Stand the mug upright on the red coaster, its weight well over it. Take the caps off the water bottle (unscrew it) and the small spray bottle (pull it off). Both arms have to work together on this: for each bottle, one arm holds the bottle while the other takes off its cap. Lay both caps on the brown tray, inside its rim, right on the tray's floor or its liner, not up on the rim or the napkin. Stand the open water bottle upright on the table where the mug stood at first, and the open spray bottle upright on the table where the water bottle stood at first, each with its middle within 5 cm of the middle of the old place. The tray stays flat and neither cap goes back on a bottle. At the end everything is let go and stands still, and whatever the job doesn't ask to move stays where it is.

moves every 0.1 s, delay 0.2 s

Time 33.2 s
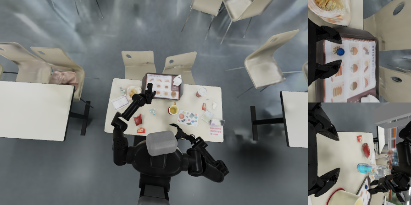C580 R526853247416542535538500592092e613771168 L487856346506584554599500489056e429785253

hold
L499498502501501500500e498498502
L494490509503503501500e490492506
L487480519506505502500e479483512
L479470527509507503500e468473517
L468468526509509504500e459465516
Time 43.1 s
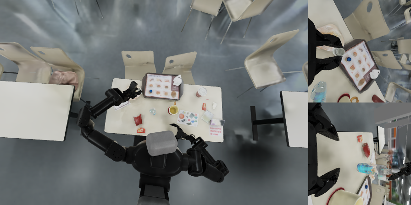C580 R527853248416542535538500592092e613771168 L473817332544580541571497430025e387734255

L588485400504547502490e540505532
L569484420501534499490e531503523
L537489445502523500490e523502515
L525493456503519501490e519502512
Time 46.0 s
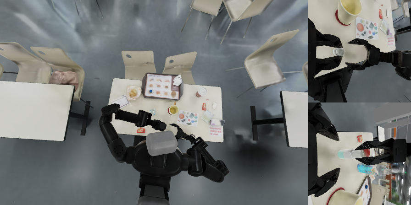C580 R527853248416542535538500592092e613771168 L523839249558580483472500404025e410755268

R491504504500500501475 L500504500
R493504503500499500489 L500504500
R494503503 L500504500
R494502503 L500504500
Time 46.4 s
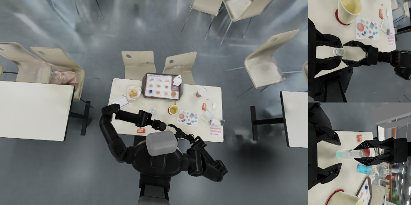C580 R524854248416542535538500592063e611773169 L523840249558580483472500404025e410756268

R493501503 L500503500
R494502502 L500503500
R495502502 L500502500
R496502502 L500502500
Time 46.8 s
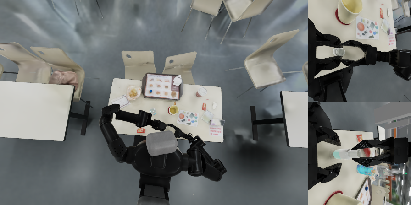C580 R522855249416542534538499593062e610774169 L523842249558580483472500404025e410756268

R496502502 L500502500
R496502501 L500502500
R496502501 L500502500
R496502502 L500502500
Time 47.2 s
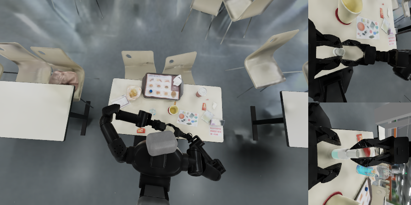C580 R521856250416542534538499593062e609776170 L523842249558580483472500404025e410757268

R496502502 L500502500
R496502501 L500502500
R496502501 L500503501
R496502502 L500503501
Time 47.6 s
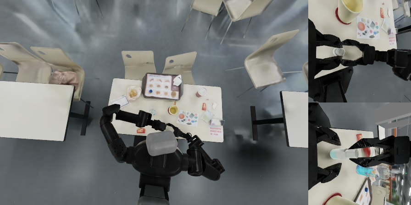C580 R520857251416542534538499593062e608777170 L523843249558580483472500404025e410757268

R496502502 L499502500
R496502501 L500501500
R498501500
hold
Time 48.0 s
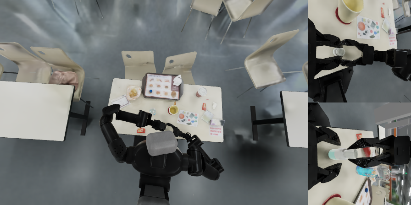C580 R519857251416542534538499593062e607778170 L523844249558580483472500404025e411757268

hold
hold
R499500501500500500460
R499500501500500500460
R499500500500500501460
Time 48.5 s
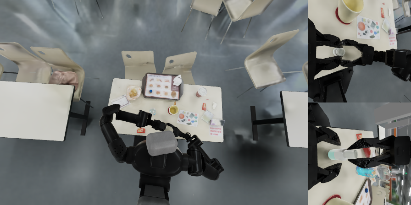C580 R518857251416542534538499593058e607778170 L523844249558580483472500404025e411757268

R500500500500500501462
R500500500499500500462
R500500500500500500462
hold
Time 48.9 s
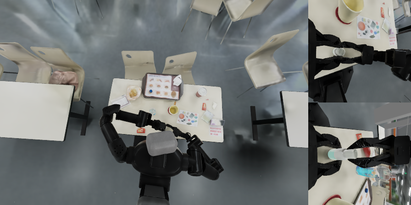C580 R518858251416542534538500593038e607778170 L523844249558580483472500404025e411757268

hold
hold
hold
L500494500
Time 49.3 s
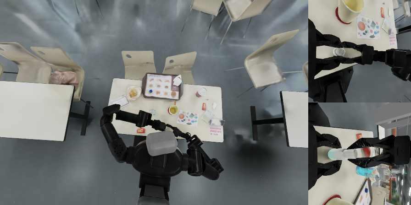C580 R518858251416542534538500593038e607778170 L523844249558580483472500404025e411757268

L500488500
L500484500
R502503500 L502481500
R504507499 L504479499
R506510498498501497490 L505484499
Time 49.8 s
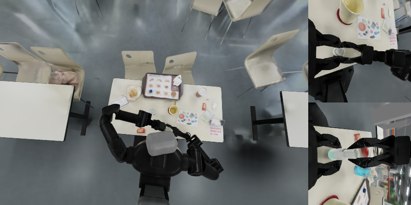C580 R516855252415540534537499593038e606778170 L522841249556581484473499404025e410756268

R505507498 L504485499
L500487500
L501484503
L500484503
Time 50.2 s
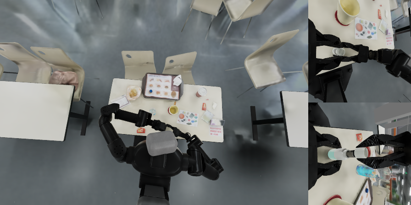C580 R518858251416542534538500593038e607778170 L523835248557580482472499404025e410754269

L500485503
L500491503
L500496503
hold
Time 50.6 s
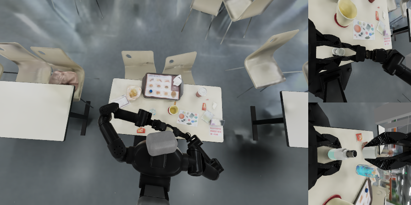C580 R518857251416542534538500593038e607778170 L523830248558580482472499404025e409752270

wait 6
L503500506501499499490e500501500
L512500523503496498490e504506500
L524500547505490496490e510512500
L534499567506485494490e515519500
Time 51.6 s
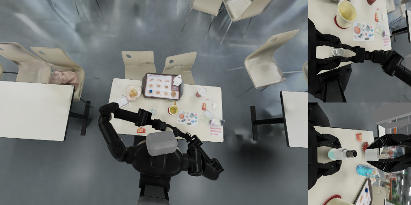C580 R518857251416542534538500593038e607778170 L524829251558580485473501404025e410752270

L537498584507481493490e519524498
L533497598506476493490e522528496
L522499605504472493490e523530493
L508505607502469493490e523532489
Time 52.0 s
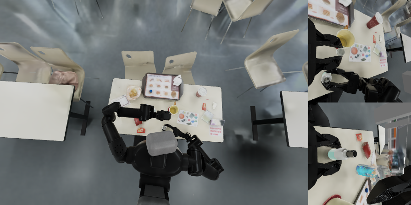C580 R518857251416542534538500593038e607778170 L536828282566575507497512401025e415759269

L490516602498468495490e524533486
L473530590494467497490e523532483
L458542573492467498490e521530481
L449554552490470500490e518528480
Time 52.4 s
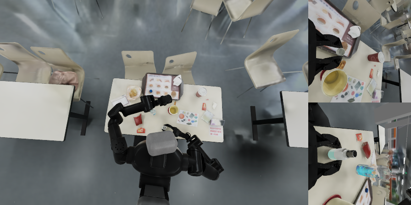C580 R518857251416542534538500593038e607778170 L538829320563570534534515407025e424770266

L447560531488473501490e517524481
L453558514488478501490e514519483
L463548503490484502490e511514486
L477531498494490501490e507509491
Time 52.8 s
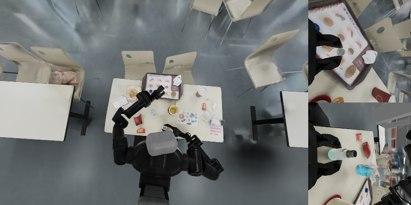C580 R518857251416542534538500593038e607778170 L518848345544574550571505429025e431780259

L493513497497496500490e503504496
L499504497
L502501498
L502501499
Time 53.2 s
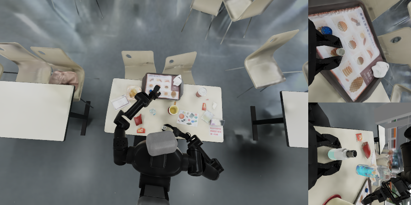C580 R518857251416542534538500593038e607778170 L507861346535580549581501441025e434784255

L502501499
hold
hold
hold
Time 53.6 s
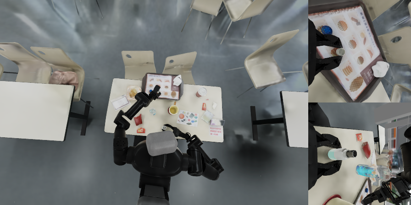C580 R518857251416542534538500593038e607778170 L508861345535580549581500441025e434784255

R500500500500500500537 L500500499500500500532
R500499500500500500537 L500500499500500500532
R500499500500500500534 L500500500500500500528
R501500500500500500517 L499500499500500500512
R505496498500500500505 L498494498
R508492497 L498489498
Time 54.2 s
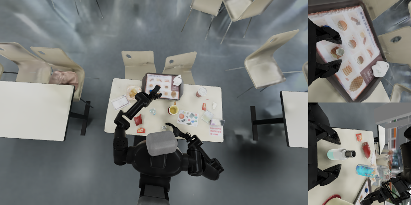C580 R518857251416542534538500593072e607777170 L508861345535580549581500441054e434784255

R509490496 L498486499
R509489496 L498485498
R508492496 L497489498
R507491497 L498489498
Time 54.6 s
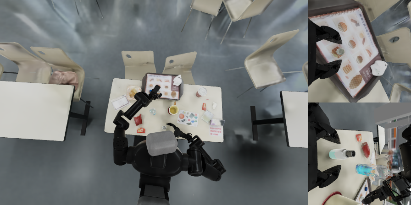C580 R521854250416542534538500593075e610775169 L507857344535580549581500441055e433784255

R508490496 L497488497
R509489496 L498485498e492496503
R510490495 L497485499e492496503
R508491496 L497487500
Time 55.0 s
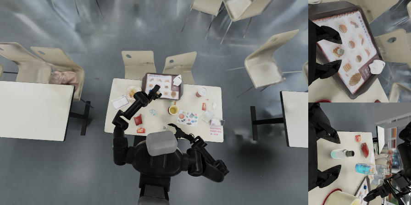C580 R524851249416542535538500592075e613771169 L507853343535580549581500441055e431784255

R504496498 L499492501
L499497501
hold
hold
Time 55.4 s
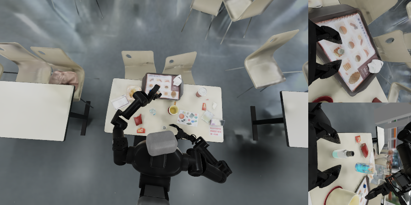C580 R527848247416543534538500593075e616767168 L506849343535580549581500441055e429783255

hold
hold
hold
hold
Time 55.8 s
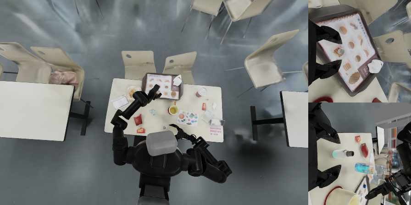C580 R527848248416542534538500593075e616767168 L506849343535580549581500441055e429783255

hold
hold
hold
hold
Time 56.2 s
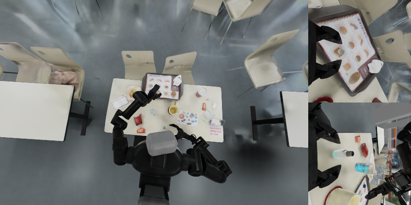C580 R527848248416542535538500593075e616767168 L506848343535580549581500441055e429783255

hold
hold
hold
hold
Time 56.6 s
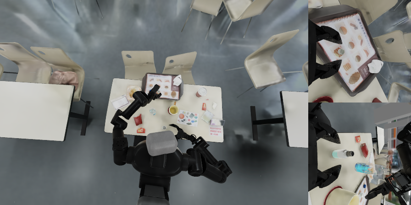C580 R527848247416542534538500593075e616767168 L506848343535580549581500441055e429783255

done
